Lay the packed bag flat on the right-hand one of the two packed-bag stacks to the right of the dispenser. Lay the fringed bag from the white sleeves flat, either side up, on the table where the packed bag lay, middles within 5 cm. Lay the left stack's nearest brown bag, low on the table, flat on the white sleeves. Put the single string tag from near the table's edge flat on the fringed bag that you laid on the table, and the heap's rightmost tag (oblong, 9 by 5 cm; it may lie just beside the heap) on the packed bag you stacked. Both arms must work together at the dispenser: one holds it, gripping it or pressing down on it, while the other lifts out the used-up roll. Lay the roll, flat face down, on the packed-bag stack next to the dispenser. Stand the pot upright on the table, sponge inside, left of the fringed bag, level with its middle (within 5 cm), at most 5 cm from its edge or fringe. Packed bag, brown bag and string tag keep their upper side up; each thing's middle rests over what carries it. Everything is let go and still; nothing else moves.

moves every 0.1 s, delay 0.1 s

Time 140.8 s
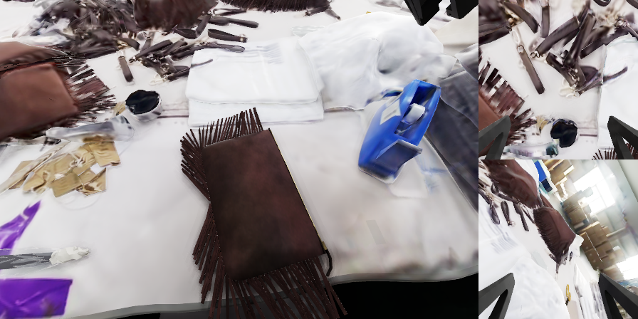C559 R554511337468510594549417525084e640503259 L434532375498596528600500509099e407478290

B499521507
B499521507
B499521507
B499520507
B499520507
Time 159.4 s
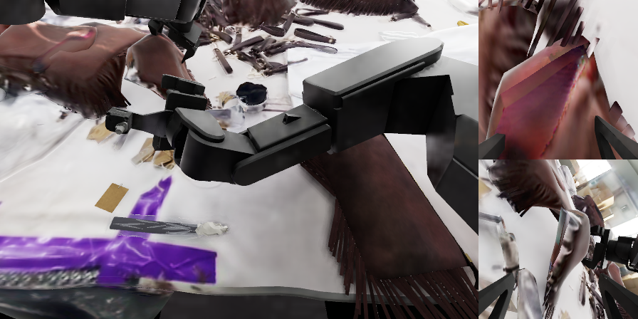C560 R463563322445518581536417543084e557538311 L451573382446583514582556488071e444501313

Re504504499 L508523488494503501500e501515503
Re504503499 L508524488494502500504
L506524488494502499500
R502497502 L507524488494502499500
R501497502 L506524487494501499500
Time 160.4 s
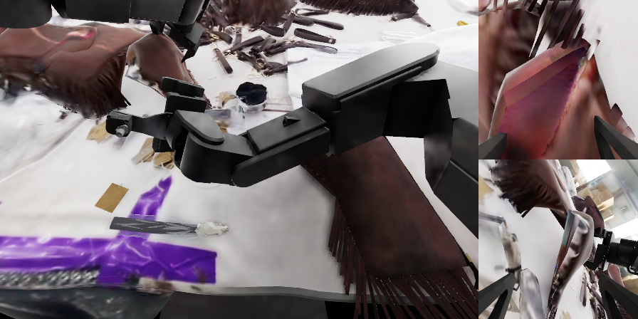C560 R463564322444518581536417543084e558537311 L451572382444581515580558487069e444501313

L506524487494502500500
R500492508492499499500 L506524487494502500500
R500484516484499498500 L507524487494502499500
R498476525490500500500 L507524487494502499500
R493482526495500501500 L507524487494502499500
R490500525497502500495 L506524487494502499500
R488505525501503500495 L506524487494502500500
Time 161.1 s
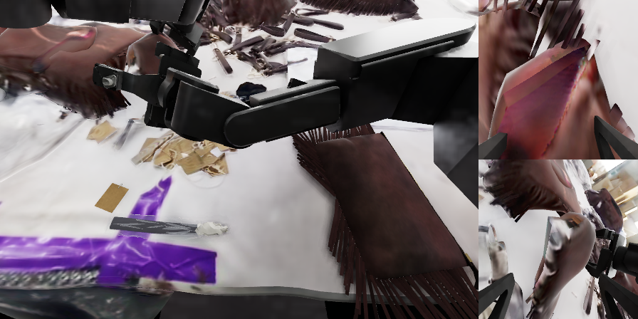C560 R461559333444532576534425556083e560531312 L451572382444581515580558488069e444501313

R486507521501502500494 L506524487494502500500
R484506515501502501500 L507524487494502499500
R490507510 L507524487494502499500
R491507507500501500500 L506524487494502499500
R491505507 L506524487494502500500
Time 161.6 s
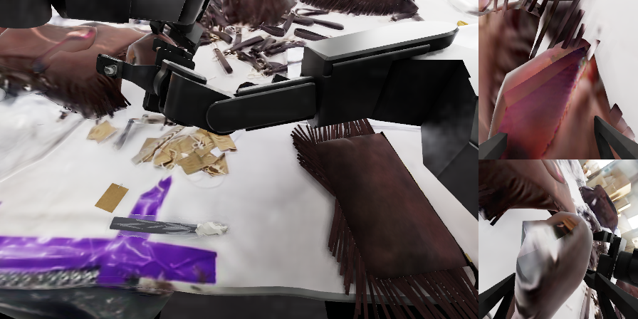C560 R457560341446529579537423553077e556532312 L451572382444581515580558488069e444501313

R491505506500500500500 L506524487494502500500
R491505504500501501500 L507524487494502499500
R493506502 L507524487494502499500
R492505501500500500487 L507524487494502499500
R492504502500500500487 L506524487494502500500
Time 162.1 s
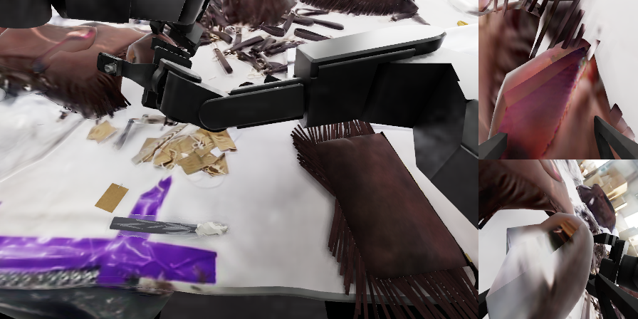C560 R454562345448527581538423551070e554533312 L451572382444581515580558488069e444501313

R492503503500500500494 L506524487494502500500
R493504500500500500478 L507524487494502499500
R496503498500500501478 L507524487494502499500
R497501498503502502463 L506524487493502499504
R497500499505503502470 L507523487494502500500
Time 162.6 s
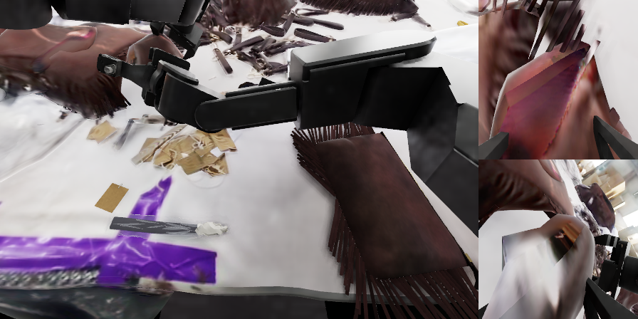C560 R454563346449524582540422548046e552535312 L451573382444581516580558488068e444502313

R495501498505503501460 L507523487494502500500
R495501499504503501460e492510497 L508522487494502499504
R495502499502501500460e495508498 L508522487494502499500
R495500499500500501460 L508523487493502499500
R495501499500499500460 L507523487493502500500
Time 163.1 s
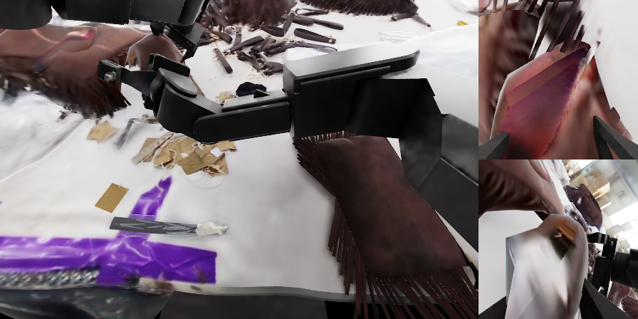C560 R454562346452518586544420542041e550538311 L451573382444581516581558488067e444502313

R495500499500499500460 L507523487494501500500
R495500499 L508522487494501499500
R495500499 L508523487493502499500
R495500499 L508523487493502500500
R495499499 L508523487494502500500
R495500499 L509522487494502499500
R495500499 L509522487493502499500
R495500499 L504511493497501500514
R495500499 L500500499500500500514
R496500499 L499489497499500500509
R498500499499500500462 L499479495
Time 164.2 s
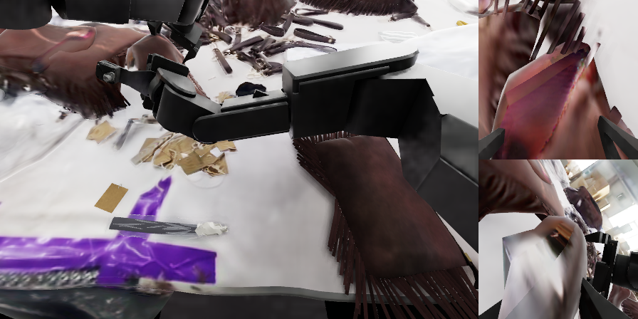C560 R453562346450517585544420541038e550538311 L451572382444581515581558488080e443500312

R498500499499500500463 L497471493501500497500
R499501499499500500464 L493471489502499494500
R499501499499500500464 L487474484503498489500
R500500499499500500464 L488473483504498487500
L491475483504498488500
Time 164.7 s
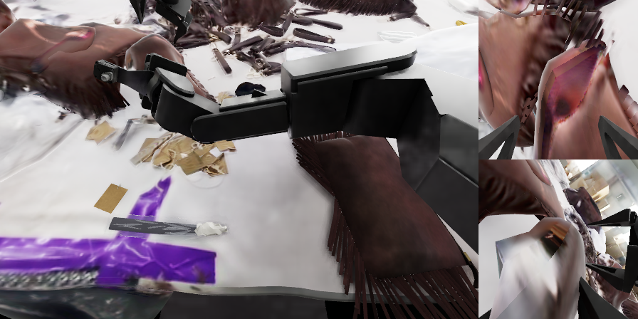C560 R452562346450517585544420542037e550537311 L447555379453586520587549495080e432490307

R503487499501500495490 L491472481505498486500
R505474499503500491490 L491469477506498483500
R508462499504500491490e508466505 L487467471507497482500
R506456496506498492467e510465504 L489470467507497482500e454483462
R510455500507498495468 L496482463501503489500e467482467
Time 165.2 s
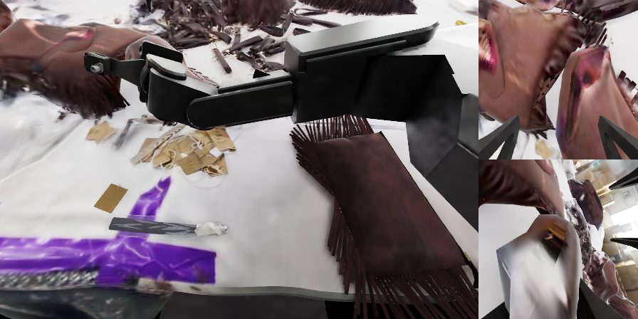C560 R454557345456527586530415543033e551528313 L441538370478593529598521507080e412482295

R514453504510499497468 L496486461496507497500
R517456505510500497490 L496493459492507498500
R511464504508499499490 L495501470493505499500
R518469503511499500490 L496503470495504499500e489489481
R527473503514500498490 L498505463494505499500e487488478
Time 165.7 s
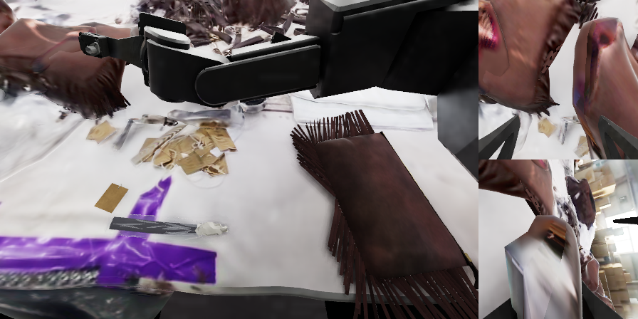C560 R461548346459525588521409536032e557519313 L439531356486596526599515498080e400476282

R537473505516501497490 L494501457494506500500
R528473507512501499490 L496504468494504498500
R527474505512501499490 L497507467494504498495
R530475502515500497490 L499506462493505499495
R535476500516499497490 L497503455493506498500e484495472
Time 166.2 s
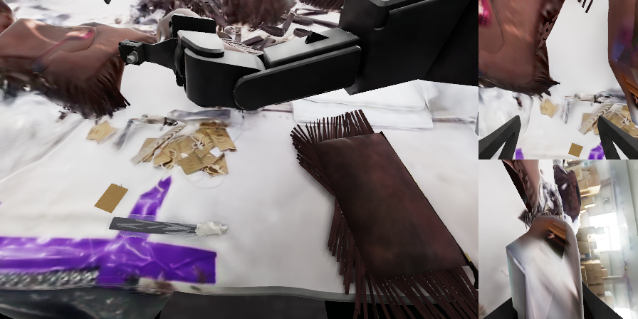C560 R474546347463515592515404522032e565515313 L437529343488597522599514491077e395473274

R531477505512501499490 L498505467494504498500e490494479
R531478506512502498490 L496505468495504499500
R532476504515501497490 L498506462493505498500
R536475502516500497490 L496504455493505498500
R529477504512501498490 L498504467495504499500
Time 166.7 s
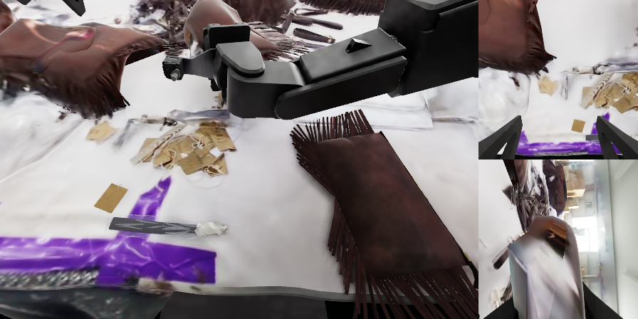C560 R491545348466502594505400504032e578513310 L435527325493599515598510483075e387472262

R530479504509501499490 L500506467494505498500
R531478502509500500490 L499507461492506498500
R538476502509500500490 L497505456493505498500e486504471
R530477504508501501490e533494487 L499505467494504498500e492501478
R529477504506500502490e534496485 L499510468494505499495
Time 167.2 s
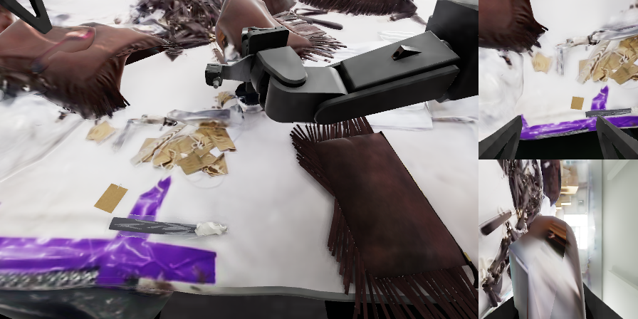C560 R508546349471499596499400498032e592511305 L434526311496599510597506475075e381474251

R529478501504499503490 L499516463492505498495
R537481500504500503490 L498518458492506497500
R531481503504501502490 L499514468494505498500
R531481504504501501490 L501517473495503499500
R530480502505500502490 L502521473496502500500
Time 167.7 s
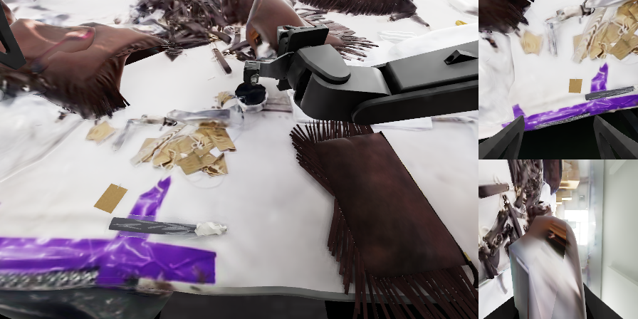C560 R523547350472501596499400501032e606512297 L433530298499600503595502469070e377476243

R535477501505500502490e535496475 L502525470496502500500
R530477503506501502490e530497477 L502520477497502500500
R532476503506502503490 L503521480497502500500e491519500
R529478501505500502490 L503525481e490522503
R534479501505500502490 L505531477496502498500
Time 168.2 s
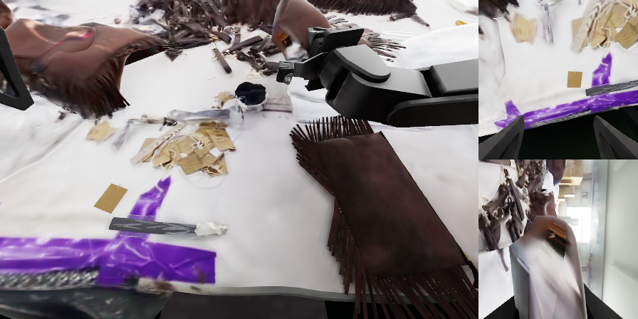C560 R537547351472502596499400502031e618511288 L433539290499600501595501469070e375481241

R531479503505502502490 L503522482497502500500
R532477504505503502490 L503522485
R532475504506501502490 L503527485
R538475505506501501490e527496467 L503533480496502500500e494518508
R533476505506502501490e522498472 L502526482496501500500e494519506
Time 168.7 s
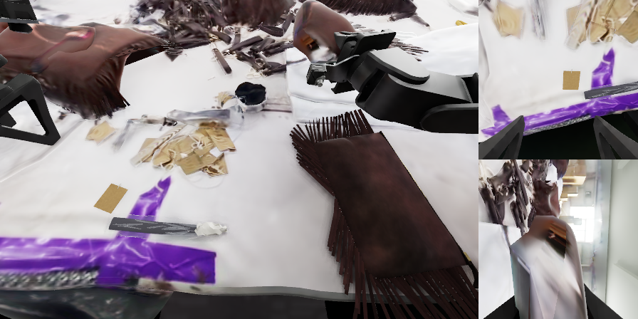C560 R552549350473506596498400506031e627511278 L434550286499600502595502469070e373487244

R534477506506503502490 L505524482496501499500
R533481506506502502490 L505524486
R538482505505502502490 L505530481497502500500
R531483505505503501490 L503523482496502500500e497513507
R523494505504503500490 L503524481495502500500e498512508
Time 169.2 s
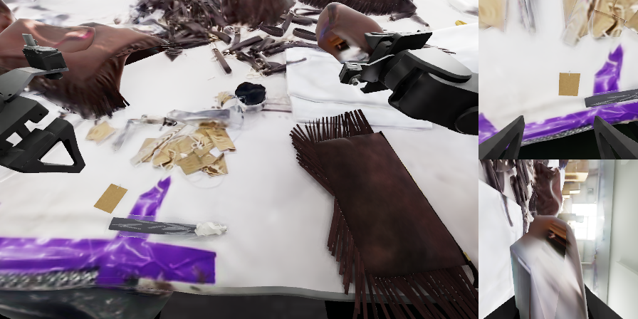C560 R568550351477507597499400507031e634511268 L436560282499600501595501468070e372491246

R511501503503500500490 L504525484
R508506502502499499490 L503508482495502500500
R506496502506500501490e503510495 L501506492e506486499
R503492503508499501490e502510497 L502518493e506493507
R500491502505499501490 L499515484492502502500
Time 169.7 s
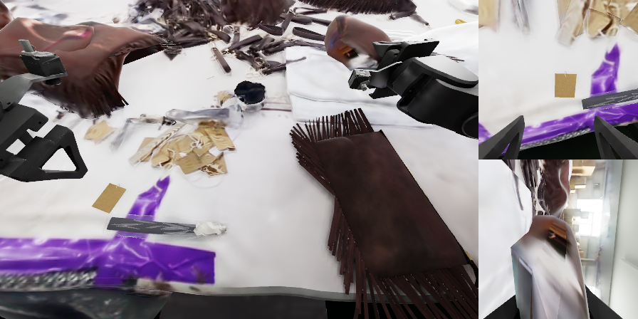C559 R571555353478512597497401511031e636510267 L436560280501600501595499470070e372487245

R500480504506500501490 L501504492497502501500
R498474504508499502490 L501503493
R498474503508499502490 L502503493
R499475503507499502490 L502503493
R498480503506499501490 L501503494
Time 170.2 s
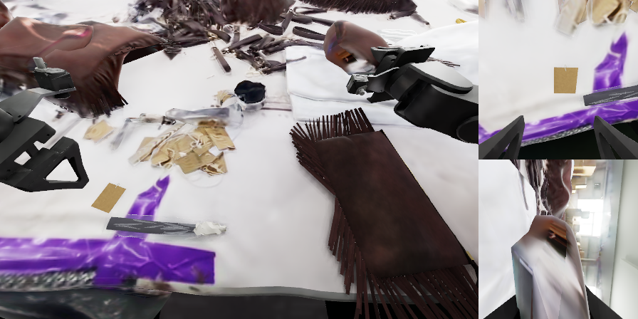C559 R571553353478510597498400510031e636511267 L436560279501600500595499469070e373486247

R501485503504500500490 L500503495
R501492501 L500502497
R502497500 L500502498
L500502499
hold
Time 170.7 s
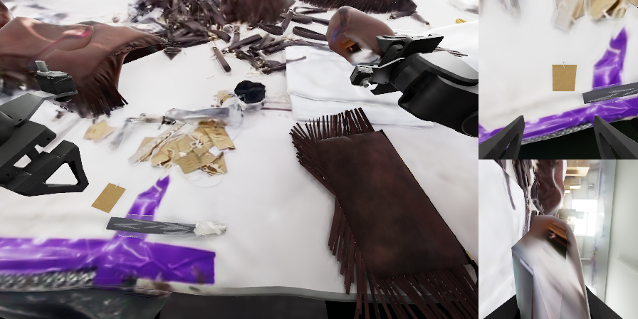C559 R571549354478506597498400506031e636511266 L436560278500600499595499468070e373486247

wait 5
R500515500499500500490 L500500501500506500500
R501530500497500500490 L500501502500512499500
R500543500492500498490 L499501505502513499500
R500549501488500496490 L498502506502511498500
R495536502488499497490 L497502508501511498500e491523490
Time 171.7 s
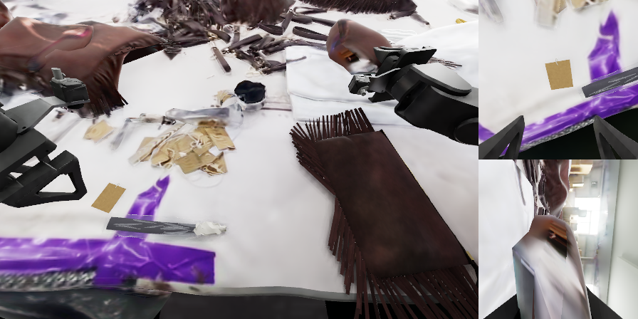C559 R574559354479513597497401513031e636512267 L438560277499600498584499446070e372489246

R492524503489499497490 L496502509501511499500e491525491
R493512503492499498508 L498500511503510497500
R494512501492499498500e499502503 L497498512504511498500
R495513499492499498522e499503501 L496499512503511499500
R496513498492499499521 L496499511503511499500
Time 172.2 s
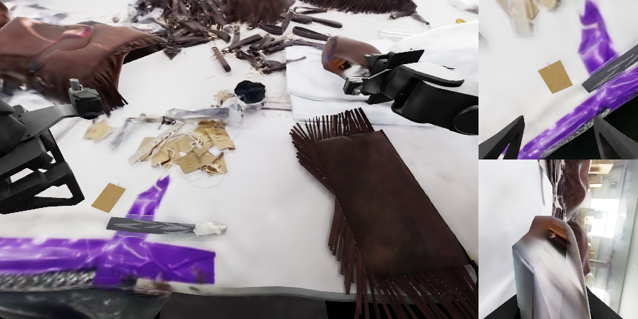C559 R572560356479523595495403522039e635511268 L438561277500600497566497425070e370495244

R498516497491499498531 L495500510503511500500e495516493
R498511498492500498519 L494501509503511499500e495517493
R498515494486500496519 L496501509502510498500
R497520490479499495510 L494499511503510500500
R497521486480498495510 L495500510503511500500
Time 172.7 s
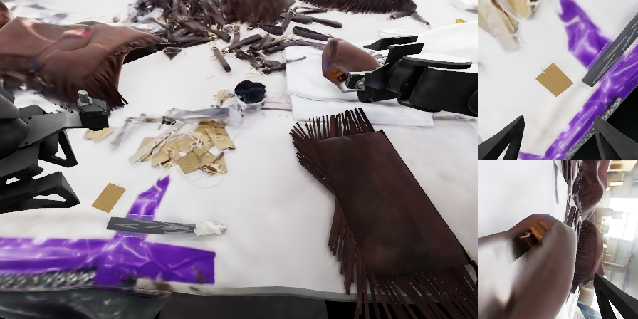C559 R574562355482543589491410542080e635507267 L438562278500600497543497410070e369498244

R497524483480498495505 L495501509503512500500
R498529476480498495500 L494502509502512500500
R499528473483498495500 L495503507501511500500e498507499
R499516469487498497500 L494504507502511500500e499507500
R499506468491498498500 L496501509503513500500
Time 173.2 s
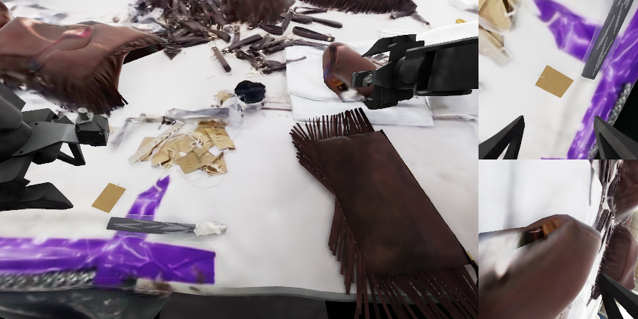C559 R573566347482563575485423562085e635502264 L438564277501600496516496401070e369499244

R499491473494500499500 L495500510503512500500
R496484477495500499500 L495501510503512500500
R494495485496498499500 L496500509502506501500
R490508483492497497500 L496501509502506501500
R488511480488496495500 L497502507502512501500
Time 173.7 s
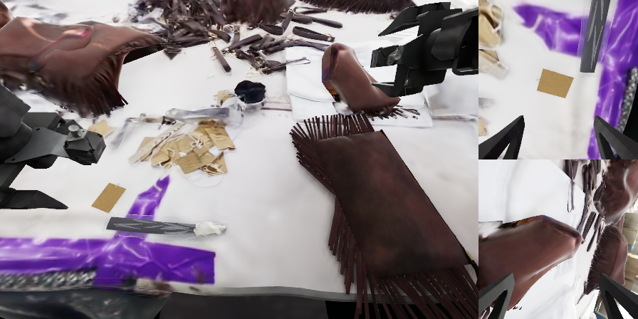C559 R572553341483564575486423562085e636496260 L438564278502600498494498400070e369499246

R475506480486490492500 L496503508502513501500
R467509483483486490500 L496503508502513501500
R463513486483485488495 L496502508502512500504
R468513489483488488495 L497502508502512500500
R469514488482488488500 L496501509502506501500
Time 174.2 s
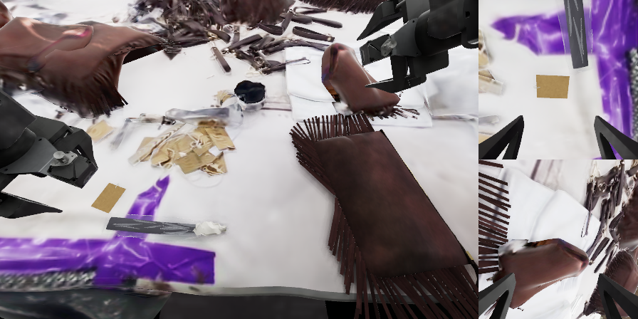C559 R556548334478580556464440571080e628486268 L437566277502600497468498405073e370498249

R470514489483488488500 L497500509
R471516489482488487500 L497499509503498501500
R473516489482488487500 L497499508503498501500
R472515490483489487494 L498499508
R473515490483489487494 L498499507
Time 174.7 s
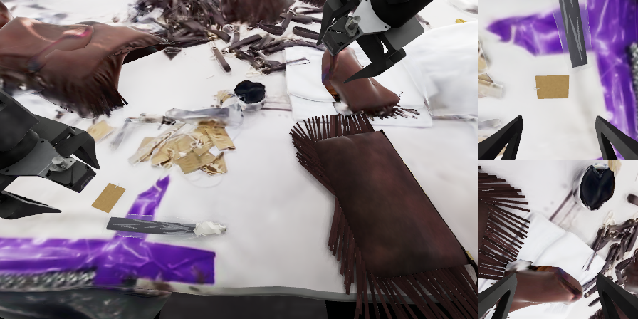C559 R539545329483593532439464571077e608474283 L437566278501600497467498406073e370498250

R473516490482488487495 L498499506
R473516491483489487500 L498500504
R474518491484490487500 L499500503
R474519490483490487500e444505527
R474521490488487491500
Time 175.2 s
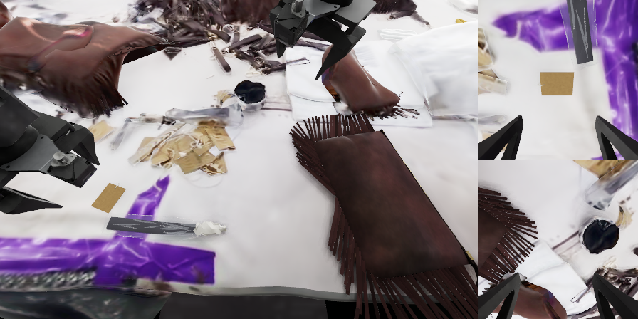C559 R524544324497600507419493559073e586469294 L437565279501600499467499405073e370498250

R471524491493484495500
R473528486494481496500
R470529485495480497500
R468530482494479498500e472537524
R470532482494480497500e470536521
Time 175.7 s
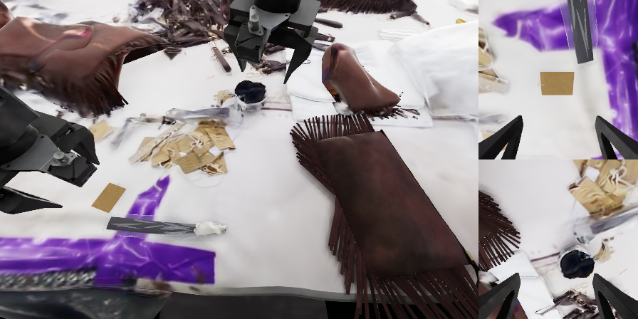C559 R508549322496600506405495530073e573477303 L437565279501600499467499405073e370498250

R472531480495479495500
R472533479495479496500
R485528477493486495500
R489528480495488495500e477506503
R490528486496489495500e476496499
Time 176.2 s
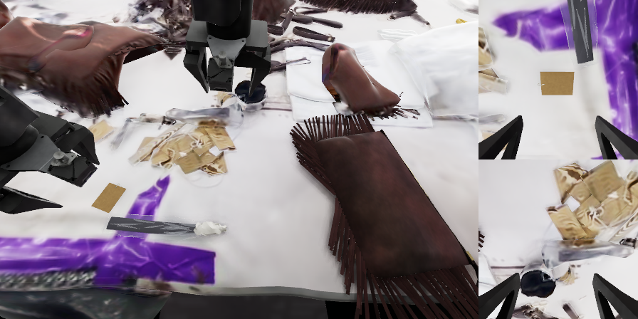C559 R493553318493600504400493502073e562483307 L437565279501600499468499405073e370498250

R494529485497489492500
R496524489499491493500
R499523490497493494500e477489494
R501523492498495494500e478487493
R506520495500496491500
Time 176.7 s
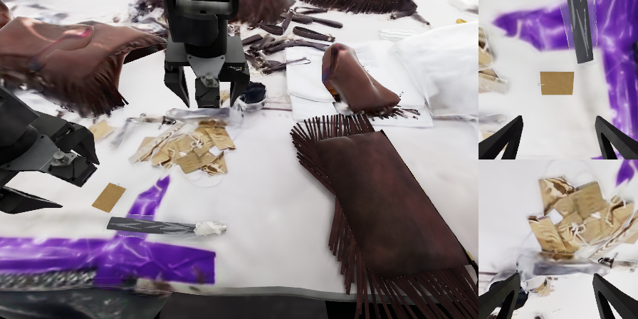C559 R487557315495600503401495487073e554478305 L437565279501600499467499405073e370498250

R503522491497496494500
R503524493497496494500
R503523492497496494500e483502499
R505523494498498494500e484502499
R508519495498500493500
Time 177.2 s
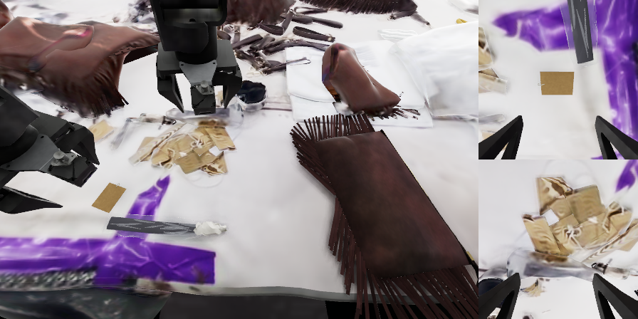C559 R484558313495600503402495479073e549474303 L437565279501600499467499405073e370498250

R509518495497501494500
R509519495497501495500
R509518496497501495500
R509518495496501495500
R506514496498501496500
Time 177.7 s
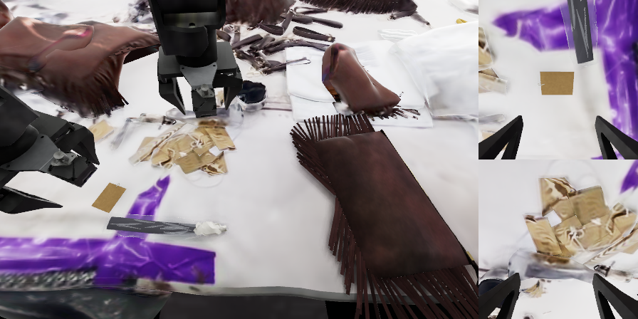C559 R485560313497600503402498479073e548473303 L437565279501600499467499405073e370498250

R502510496
R501507498
R502504500
R501502501
hold
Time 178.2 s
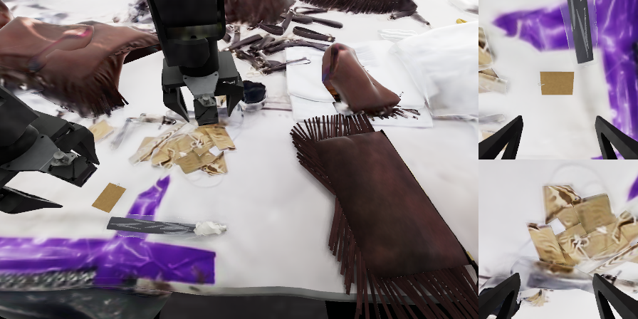C559 R486562312499600501402499480073e547475303 L437565279501600499467499405073e370498251

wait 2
R505511498500494500493 L502509500
R509521496500489500493 L503517500
R516528492499487499492 L505523496498501500495
R518528492499486499495 L506524495498502500495
R518524495500488499493 L506523493497502500494
R516521496500490499500 L505519493497502500500
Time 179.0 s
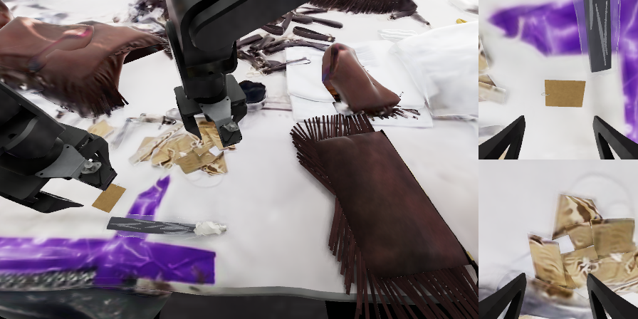C559 R490574310499600502409500458058e547479305 L438574281501600501469502405068e371501254

R511516496499493499500 L504515493498502500500
R508513498 L503515494e500511507
R504511502e508516508 L502515493e500512506
R503508502e509516507 L502510495
R501507499 L502507497
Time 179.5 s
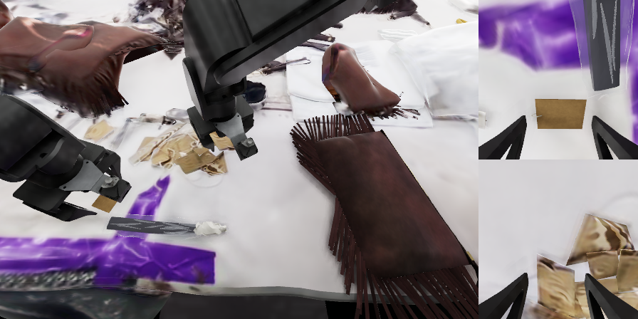C559 R493581309501600501412501452056e548483307 L439580279501600499468500405066e372504257

R500505501 L502508498
R500504501 L502508496
R500507501 L502508497
R500509501e506515506 L502511497
R500511500e506518507 L502512497
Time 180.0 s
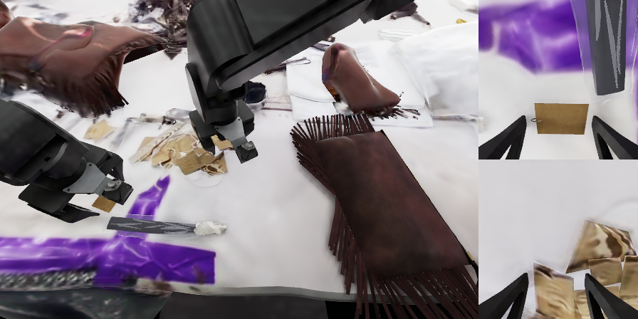C559 R493582308501600501412502452056e549486308 L439582279501600500467500405066e372505257

R500500500500500500500 L500500500500500500500 B500500500
R500500500500500500500 L500500500500500500500
L501499501
L500498499
L500499498
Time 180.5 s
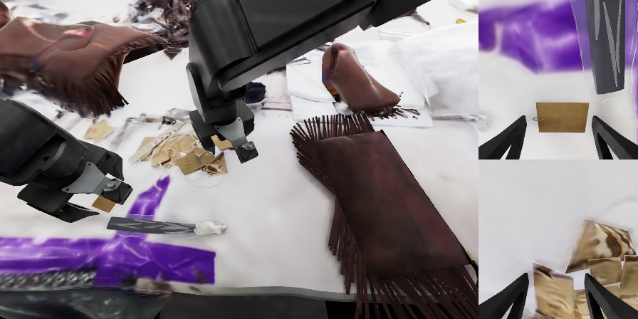C559 R493582308500600500412500453056e551488309 L439581280501600501467501406066e372505257

hold
hold
R500502501 L501500498499500500500
R500503502 L502501496497500500500
R501504501 L501503496
R501505501 L500505499
